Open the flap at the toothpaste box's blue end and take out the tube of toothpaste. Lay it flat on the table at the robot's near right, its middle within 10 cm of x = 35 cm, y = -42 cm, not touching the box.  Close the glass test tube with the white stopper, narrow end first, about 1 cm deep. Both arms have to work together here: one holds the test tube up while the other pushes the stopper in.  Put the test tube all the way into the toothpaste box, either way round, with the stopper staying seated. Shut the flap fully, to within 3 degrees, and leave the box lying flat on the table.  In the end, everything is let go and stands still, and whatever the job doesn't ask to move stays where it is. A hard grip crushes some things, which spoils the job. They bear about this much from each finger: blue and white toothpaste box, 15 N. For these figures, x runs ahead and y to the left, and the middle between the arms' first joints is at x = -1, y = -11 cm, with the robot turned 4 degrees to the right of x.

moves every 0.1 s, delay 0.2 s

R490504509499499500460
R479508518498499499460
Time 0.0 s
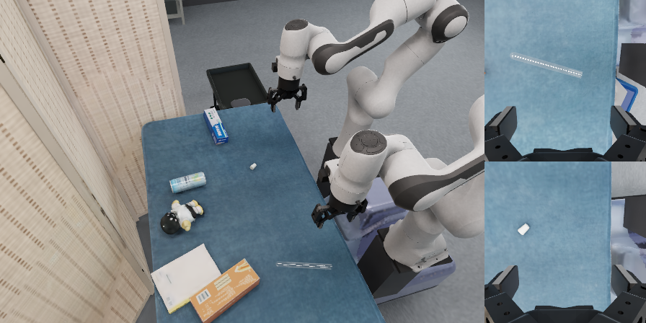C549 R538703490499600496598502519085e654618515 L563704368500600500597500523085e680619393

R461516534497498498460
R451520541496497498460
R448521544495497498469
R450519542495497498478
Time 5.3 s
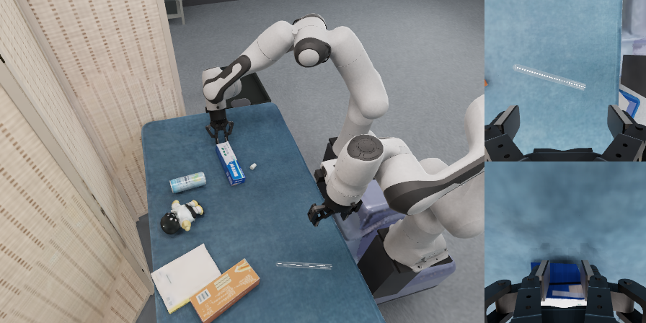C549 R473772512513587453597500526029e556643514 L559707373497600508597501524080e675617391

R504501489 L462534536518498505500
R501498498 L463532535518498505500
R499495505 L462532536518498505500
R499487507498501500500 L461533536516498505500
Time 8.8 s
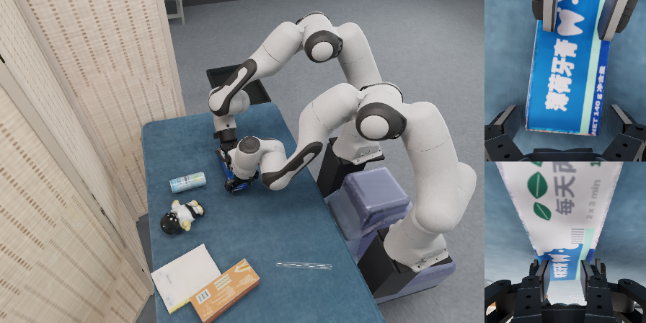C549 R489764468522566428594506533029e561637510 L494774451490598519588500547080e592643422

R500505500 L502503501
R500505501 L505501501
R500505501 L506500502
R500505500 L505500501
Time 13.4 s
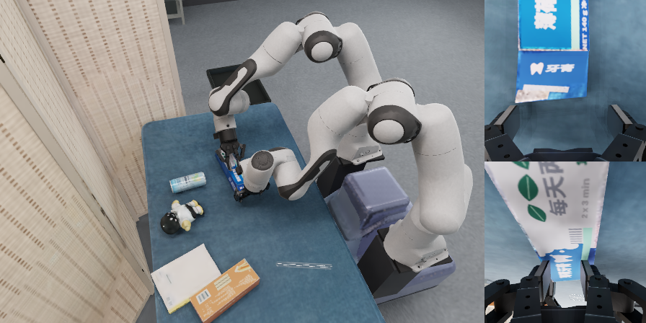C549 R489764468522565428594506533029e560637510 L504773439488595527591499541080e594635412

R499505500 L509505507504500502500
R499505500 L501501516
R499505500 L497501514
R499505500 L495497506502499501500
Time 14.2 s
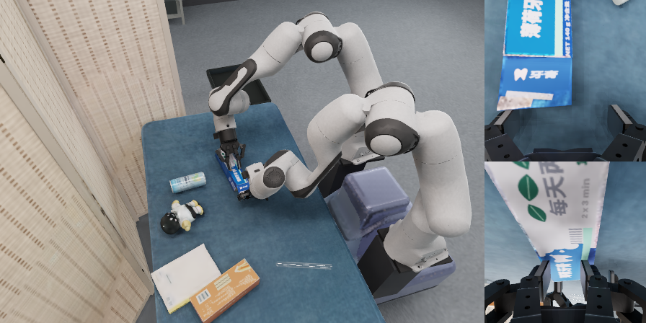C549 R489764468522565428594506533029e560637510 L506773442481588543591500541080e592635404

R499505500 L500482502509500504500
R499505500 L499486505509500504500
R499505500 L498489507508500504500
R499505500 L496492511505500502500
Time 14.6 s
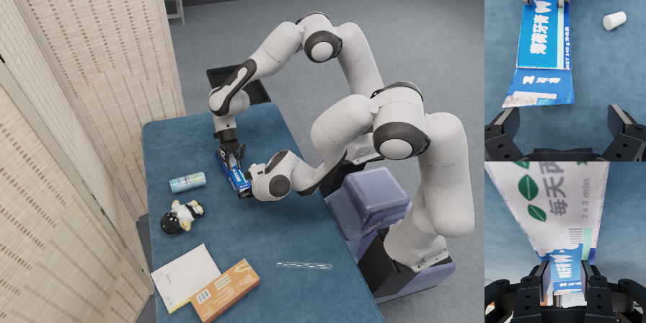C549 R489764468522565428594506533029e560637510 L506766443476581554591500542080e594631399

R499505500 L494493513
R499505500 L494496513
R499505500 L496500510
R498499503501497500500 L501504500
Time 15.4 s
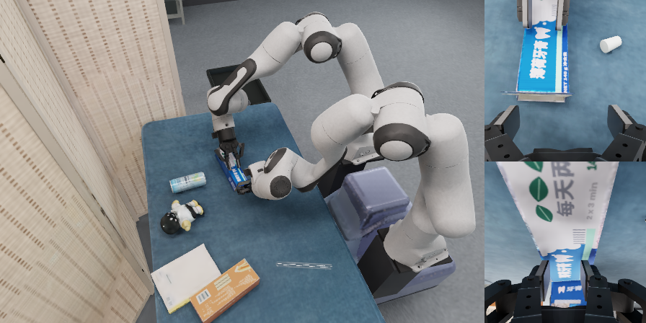C549 R488763470525567430592506538029e560638511 L504764447473577559591500542078e593631398

R479499544503499499500 L493502494512501505460
R479502542504500499500 L492504492512500506463
R480500541504499499500 L493503494510500505472
R479499543504499499500 L496501498508500504482
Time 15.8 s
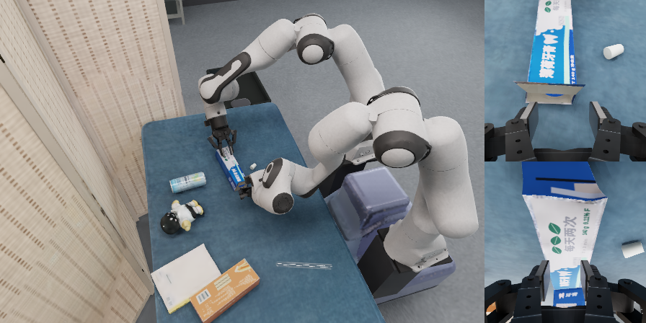C549 R481761486527569433591503540029e557641515 L503764445470568567591500541048e592632394

R479501543504500499500 L496501498507500503492
R485509530 L496501497505500502500
R492515517 L497502498504500502500
R497518505 L498501500
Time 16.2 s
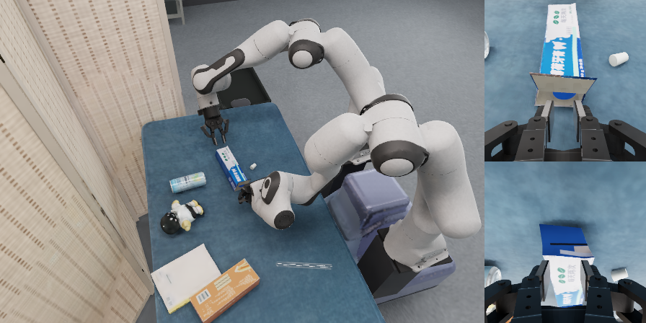C549 R471762506527573437592501540029e552649520 L500764443466556576591500541020e588635390

R498516503
R499509503
R500505502
R500502501
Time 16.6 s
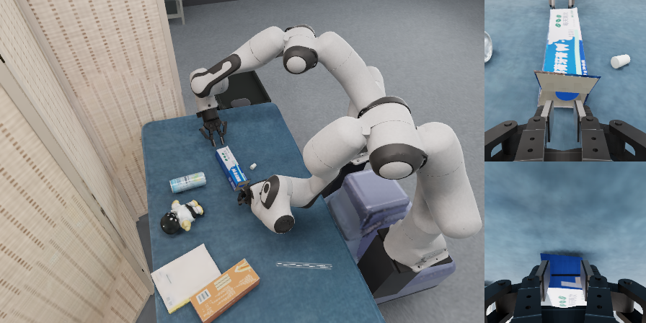C549 R469769509527573438592500540029e549655522 L500764442465553577591500541020e587636389

hold
hold
hold
hold
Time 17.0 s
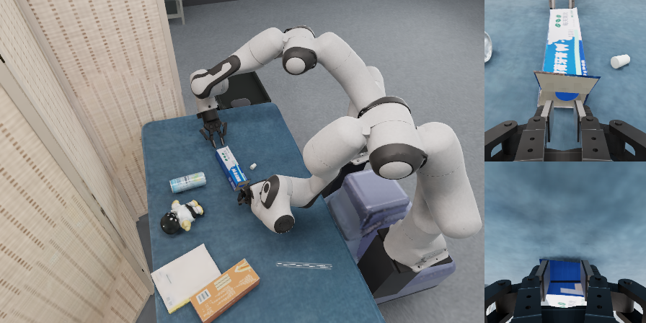C549 R469771509527573438591500540029e549656522 L500764442465553577591500541020e587636389

R502501496 L498500503
R504504491 L497500507
R505505489 L496500509
R505503490 L497501508
R504499492 L497500506
R504499493 L497500505
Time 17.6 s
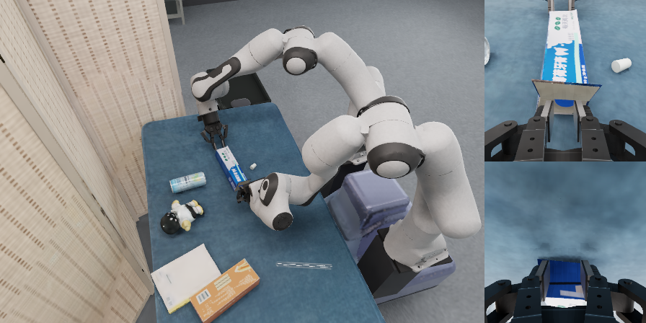C549 R471772506528573438591500541029e549656521 L499764445465553577591500541020e587636390

R503496494 L498500504
R503493495 L498500504
R502485495 L498499504
R503479496 L498499504
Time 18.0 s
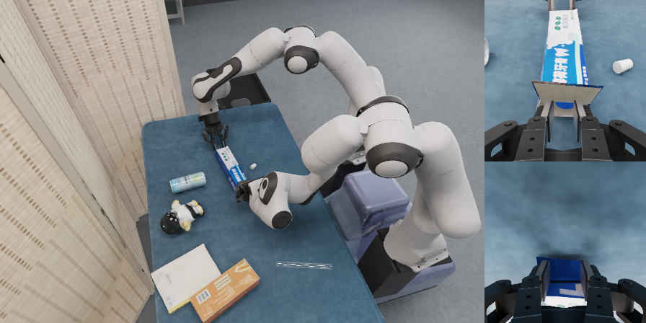C549 R471772505527574438592500540029e549654520 L498765446465554577591500541020e586637391

R504473496 L498498504
R505471496 L498498504
R506471493 L498498503
R507472492 L499498503
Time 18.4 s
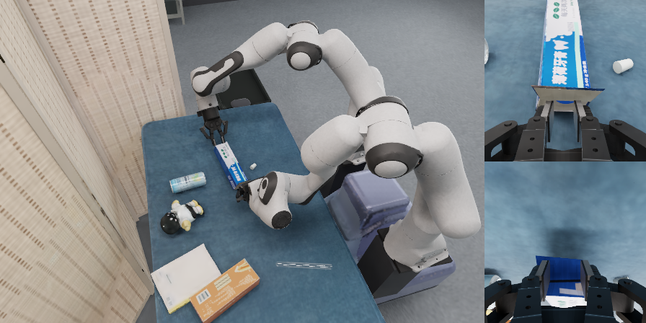C549 R470763505526574438592501540029e552650520 L498765446465554577591500541020e586637391

R508473490 L499498502
R508474489 L499498502
R506485491 L499498502
R506488491 L499498502
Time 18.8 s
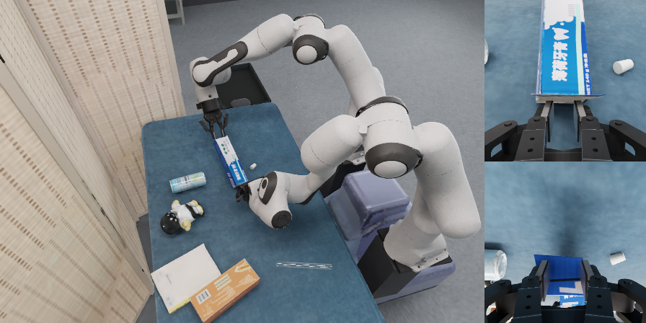C549 R471751503526574438592501540029e556644519 L498765446465554577591500541020e586637391

R507489491 L499498502
R507487490 L499498502
R507487490 L498497502
R506492492 L498497501
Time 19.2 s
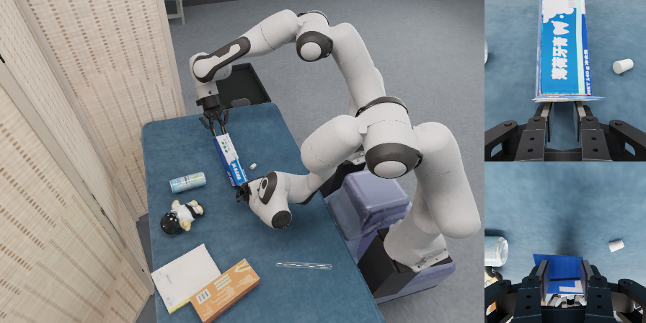C549 R472745502526574438592501540029e558640518 L498765446465554577591500541020e586637391

R507494492 L498498501
R506494492 L499498501
R506495492 L499498501
R506495492 L499498501
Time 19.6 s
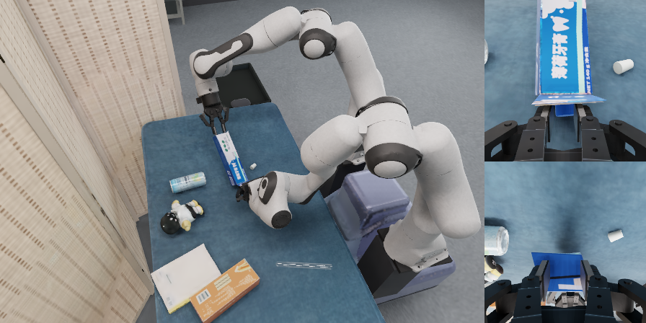C549 R472741500526574438592501540029e560638518 L498765446465554577591500541020e586637391

R506495492 L499498501
R506495492 L499498501
R506498494 L499498501
R505500495 L499498501
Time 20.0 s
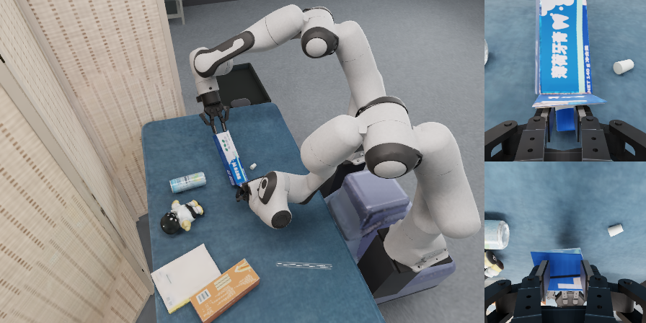C549 R473738499526574438592501540029e562637517 L498765446465554577591500541020e586637391

R505502495 L499498501
R505502495 L499498501
R505502495 L499498501
R505502495 L499498501
R505502495 L499498501
R505502495 L499498501
R504502495 L499497501
R504501495 L499497501
R504501495 L499497501
R504501495 L499497501
R504502495 L499497501
R503508500 L498496502499501499500
R501515505500501499500 L496495502497502499500
R500527511500502499500 L494495504495503498500
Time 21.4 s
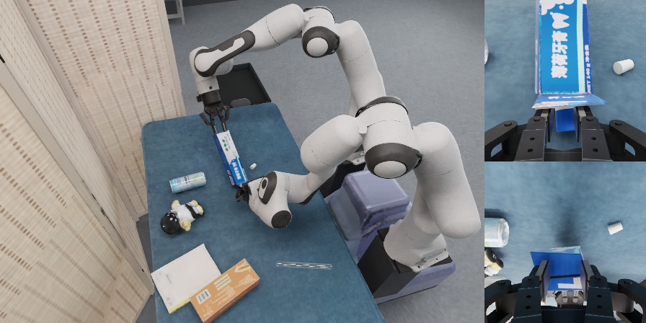C549 R473738499526574438592501540029e562637517 L498765446465554577591500541020e586637391

R499533513499502499500 L493495505495503497500
R499534511499502499500 L493496505494504497500
R499533509499503499500 L492496505494504498500
R501532506499503500500 L492498506494503497500
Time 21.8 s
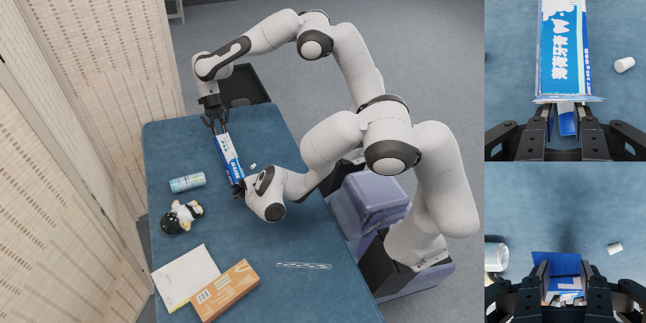C549 R472749505524574438593500536029e558641520 L496764448470560574593500537020e586637393

R502532505498503500500 L493500506494503497500
R503529503 L494501506495503498500
R503524500499501499500 L495501505496502498500
R501515496 L497502503496501499500
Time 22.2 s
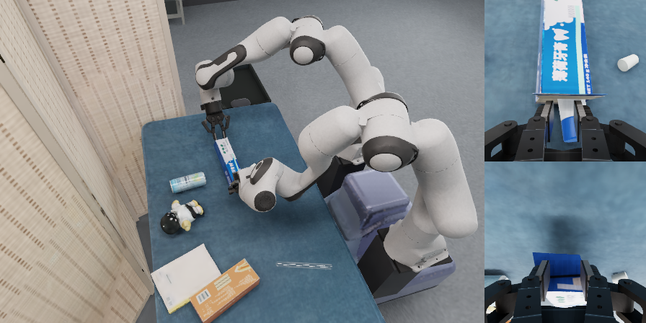C549 R471763511521574436595500531029e554647522 L493763450476568570594500533020e586638396

R501510495 L498502503497501499500
R501507495 L500502503
R502505494 L499502502499500499500
R502503494 L499501501
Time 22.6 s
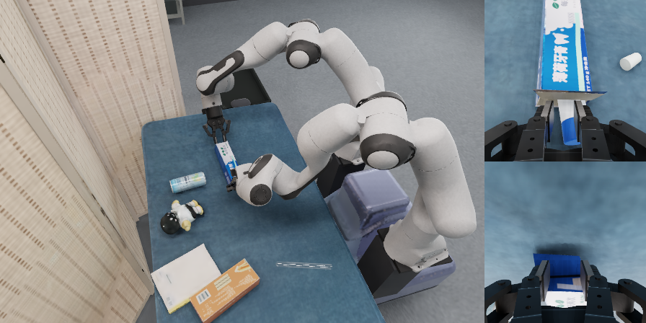C549 R471770512520575437595500530029e552651523 L492764451478571567595500531020e586638398

R502502494 L499501502
R501502499 L501499498498500499500
R500501504 L502498493497500499500
R498498510 L503498492497500499530
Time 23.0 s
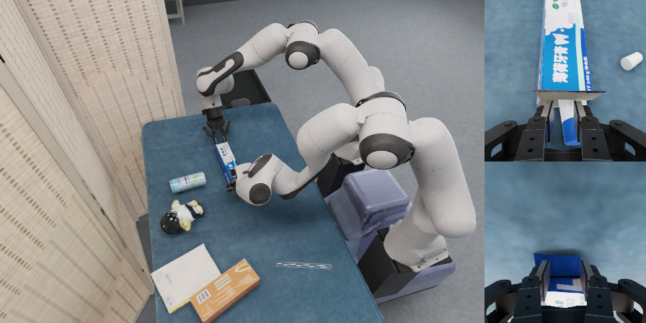C549 R471771513521574436595500531029e551652524 L492764451478572566595500532020e586638398

R495494515 L504502490497500499530
R496483512 L505506488497501499527
R498476506 L504507487497501499518
R501473498 L504506486497500499508
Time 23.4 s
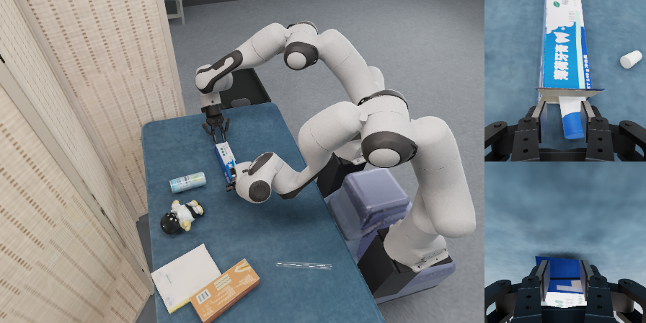C549 R470770516521574436595500531029e551654525 L492763450479573565595500532032e587637398

R503475495 L504505488497500499500
R507488488499500499500 L504504489
R508498484 L504503490
R511503474497500499500 L504504491498500499500
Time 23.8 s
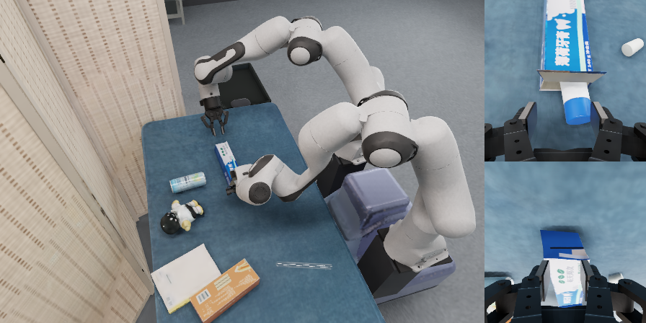C549 R469760517521573436595500531029e553649525 L493765447479575563595500532050e587637398

R512501468496501499500 L504503492
R513498468496501498500 L503502494
R511499474497501498500 L502502494
R509500479497500499500 L503503495
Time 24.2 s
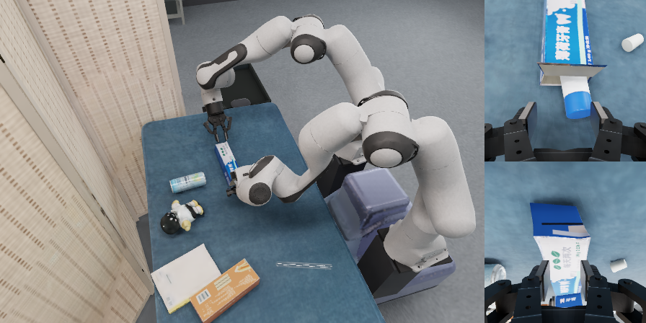C549 R475759505523570432595499531029e555646523 L493765445480576562595500532050e587637398

R507500482 L503503495
R505500487499501500500 L502502496
R504499490499501500500
R502499496
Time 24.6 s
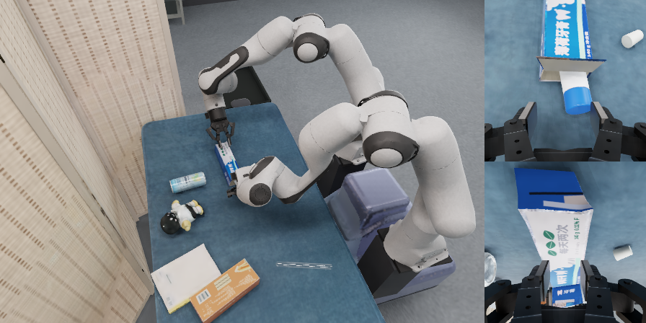C549 R478760496524567430595498531029e556644521 L494766444480577561595500532050e587637398

hold
hold
hold
hold
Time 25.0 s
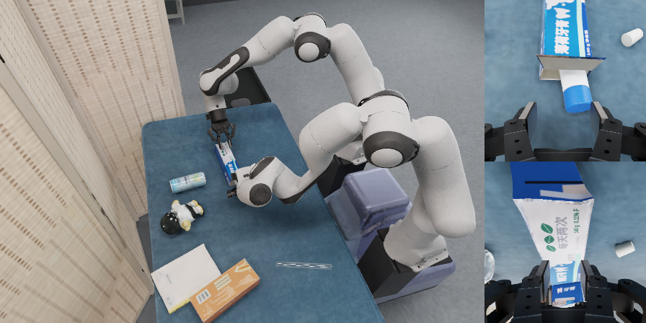C549 R479759495524566429595498531029e556643520 L494766444480577561595500532050e587637398

hold
R498506501500499500500 L502503507499498500500
R496511502500497500500 L504506513499495500500
R496512502 L505509518500493500500
R498507501 L504510516500493501500
R500502501 L501510508500496501500
R500502500 L499509504
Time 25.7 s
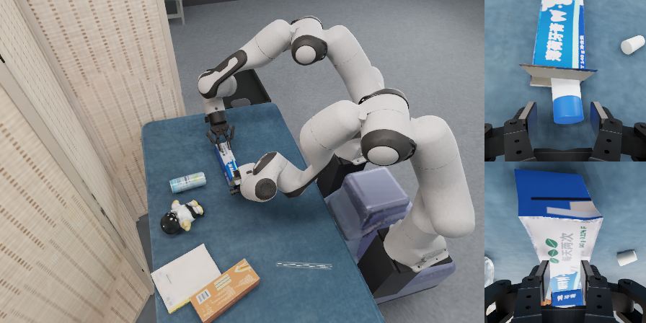C549 R478763495526566429594499533029e554646520 L496768449476577559592499538050e587638400

R501504500 L498506501501500500460
R501505500 L498503500501499500460
R500503501 L499501501500499500460
R500502500 L499500501500500500464
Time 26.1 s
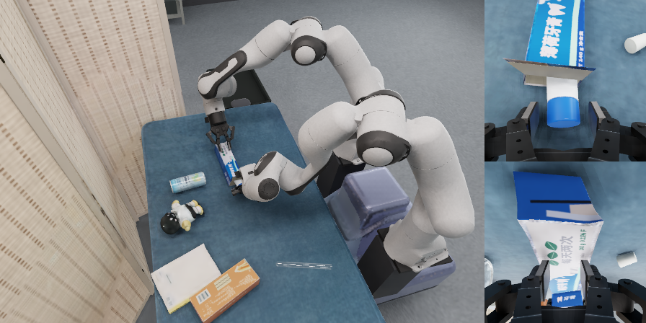C549 R478764495526566429594499533029e554646520 L496771450474577558592500540046e586639401

R500502500 L499500501500500500473
R500502500 L499501501500500500477
R500502500 L499501501500500500477
R500502500 L499501501500500500477
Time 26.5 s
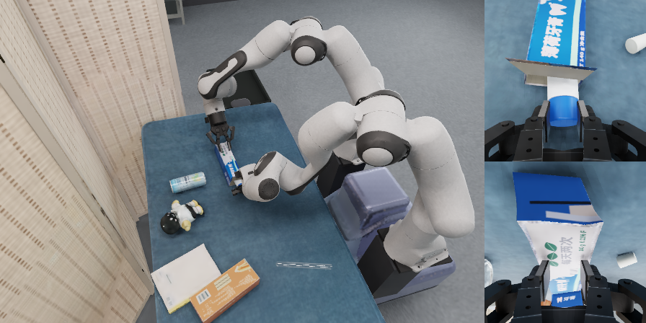C549 R478764495526566429594499533029e554646520 L496771450474577558591500541023e586639401

R500502500
R500502500
R500502501
R499502501
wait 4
L502500491
L504499482500502500490
L507497468498503499490
L509494460497504499490
